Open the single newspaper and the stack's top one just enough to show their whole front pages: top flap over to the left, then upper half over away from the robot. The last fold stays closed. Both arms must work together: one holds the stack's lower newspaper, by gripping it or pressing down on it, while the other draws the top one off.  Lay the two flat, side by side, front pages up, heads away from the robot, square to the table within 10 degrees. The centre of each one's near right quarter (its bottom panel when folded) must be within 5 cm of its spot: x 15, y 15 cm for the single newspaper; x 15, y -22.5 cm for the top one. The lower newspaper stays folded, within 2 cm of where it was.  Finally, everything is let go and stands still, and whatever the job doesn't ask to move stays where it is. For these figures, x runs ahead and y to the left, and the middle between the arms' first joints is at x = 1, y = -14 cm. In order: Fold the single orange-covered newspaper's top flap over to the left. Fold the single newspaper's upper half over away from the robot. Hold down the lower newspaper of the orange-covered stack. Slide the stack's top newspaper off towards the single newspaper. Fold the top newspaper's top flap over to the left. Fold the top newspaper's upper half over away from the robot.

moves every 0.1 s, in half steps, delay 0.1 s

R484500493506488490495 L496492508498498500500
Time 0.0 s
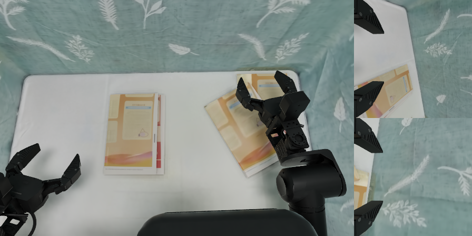C574 R558661335481530594598501519108e577648188 L419660278520558579597502475108e428617146

R469500483509478480495 L491484516
R461508478509474476491e590472494 L489476523500496502495e455496514
R459508478511472475493e592470502 L489478523498494502495e451490514
R459512478511470475491 L491482518496496502494
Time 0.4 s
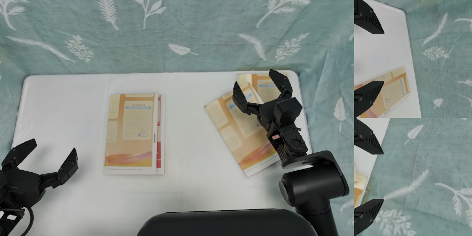C574 R552660332472526592593486533102e587645187 L418657281518559579597501478107e423618148

R459512478509472476494 L489478523498496502500
R459510478509474476491 L489478525498496500500
R457508478511472475493 L487478525e455506528
R457510478511472475491 L487478525498496502500e455502528
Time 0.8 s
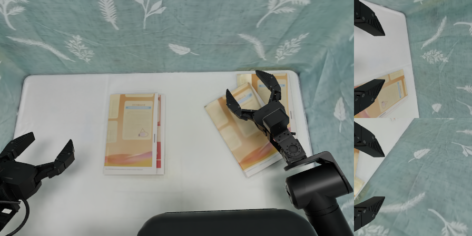C574 R544661328458525587581467548092e599640188 L416653285516561578598500480102e416621153

R459512478511472475493 L485484521496494502500
R457510478511472475491 L487480525498496502494
R459510480511474475494 L487480527498496502494
R457508480511474477491 L485480529500496502493
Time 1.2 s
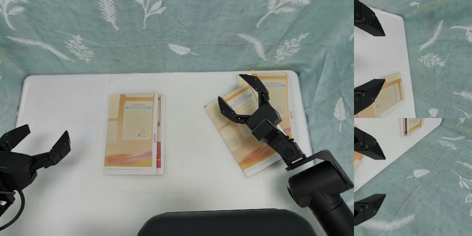C574 R536663324446527580563449559083e607637193 L414650289513563576599500484099e408624161

R455510480511472475493 L487480527500496500495
R455510480511472475491 L487484527498496500500e462502542
R457508480511472477493 L485482529498496500500e456490538
R455510480511472475491 L485486525498496500500
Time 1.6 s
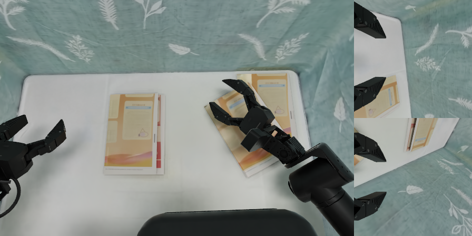C574 R527664320436531571540435564073e612634199 L412647295510564576599500486093e402627170

R455510480513472475493 L485486525498494502500
R453508480513472477491 L487486527498494500494
R455512480511474475494 L489486529498496500494e457468528
R455512480511474475491 L487488529498496500493e453456520
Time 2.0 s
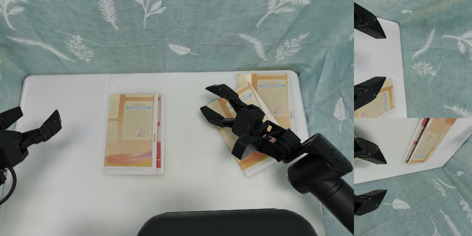C574 R517667315429538560514424564064e615633207 L410644300507566575600500490091e395626178

R453510480513472477494 L487496523494496500500
R451510482513472477491 L489494523496496500500
R453512482511472475493 L489490527498496500500
R451510482513472477491 L491490526498496500500
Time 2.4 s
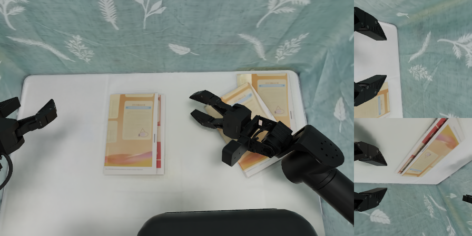C574 R508670311426546549488419558055e615633215 L407642305505567574600500493086e387619183

R451512482513474477493 L489490529496496500500e471468527
R451514480511474477491 L489492529496496498494e471466527
R449510480513472477493 L487496527496496500494
R453512484511474479491 L491498522496496500494
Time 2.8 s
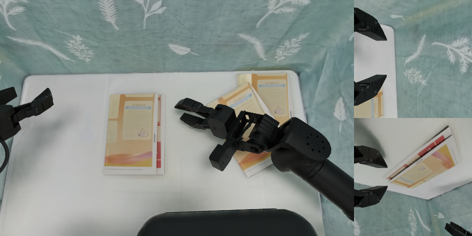C574 R498673306426555539463419546045e612635224 L405640311503569572600500496083e382614189

R459508488509480484494 L493496520
R468508492509484486500 L493496516
R480504493504490492500 L496498508
R484504495502492494494 L498498508498498500500
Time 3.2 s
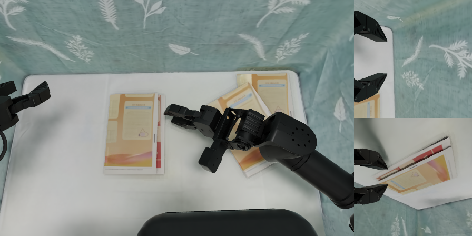C574 R491675304428562533448422535038e608637231 L404639315501570572600500498079e379610193

R484506495504492492494 L498498510
R484504495504492494500 L496498510
R486504495504492496500 L496500506
R490506496504494494500 L498498506
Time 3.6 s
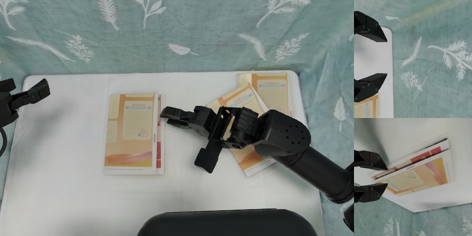C574 R488676303429564530443423530033e606637234 L403639316501571571600500499079e378609195

R490504494502494494500 L498498506500498500500
R488502495502494496500 L498498506
R490504496502494496500 L498498506
R492504496 L498498504
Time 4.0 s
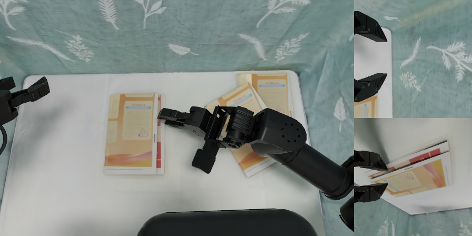C574 R486676302431566528439425527033e604638236 L403639317500571571600500499079e378608196

R496502500
hold
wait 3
R494512494
R488522491
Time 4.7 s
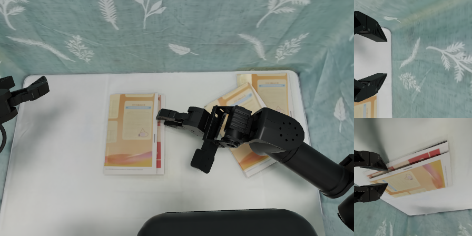C574 R485677302431567528438426526033e603638237 L403638318500571571600500499079e378608196

R490526490
R494524494
R498520496
R498510496
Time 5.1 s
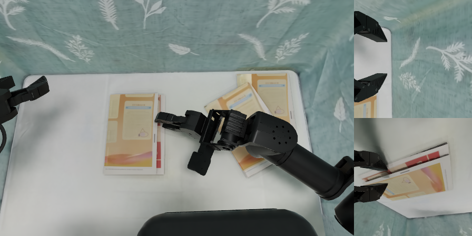C574 R484682301431567528438426525033e602639236 L403638318500571571600500499079e378608196

R500510498
R498512498
R500512498
R498510498
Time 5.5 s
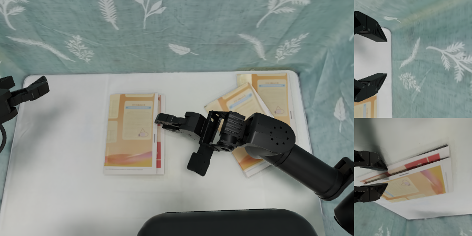C574 R484684301431567528438426525033e602640236 L403638318500571571600500499079e378608196

R500514500
R502514498
R504512498
R504512498
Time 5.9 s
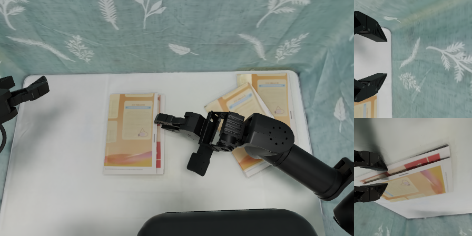C574 R483684301430566528439425525033e602640236 L403638318500571571600500499079e378608196

R504512498
R504512498
R504512498
R504512498
R504512498
R504512498
R504512498
R504512498
R504512498
R504512498
R504512498
R502504498
R500496498
R492496496
R486498499
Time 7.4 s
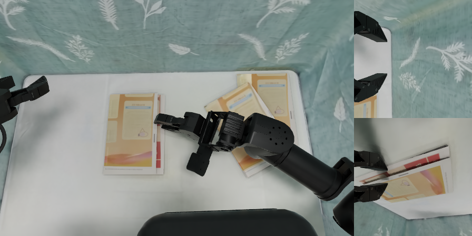C574 R483684301431567528438426525032e601640236 L403638318500571571600500499079e378608196

R476498499
R474500501
R476494501
R482488501
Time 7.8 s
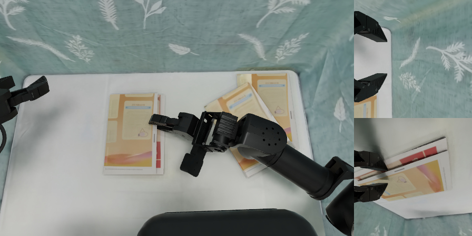C574 R478684300431567527438426525032e598642237 L403638318500571571600500499079e378608196

R484474503
R480460501
R474442501
R470430501
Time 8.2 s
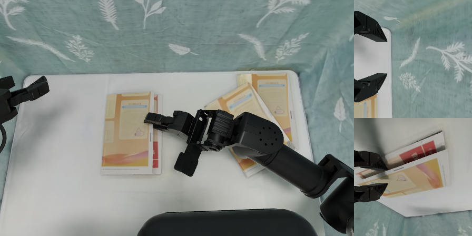C574 R475679300432568527437426526032e595642238 L403638318500571571600500499079e378608196

R474440503
R468444508504496504500
R460442510504494506500
R464450508502494508500
